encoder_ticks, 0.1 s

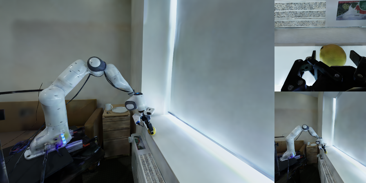R joints -17 40 -21 -113 46 166 -36, 506 -443 405, 25 -21 -95, 64 77 -1, 89. Camera -115 -781 835, 78 61 -13, 61 -79 0
1855,2500,1809,763,2571,3941,1635,89

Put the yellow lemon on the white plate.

1836,2526,1824,798,2581,3939,1628,89
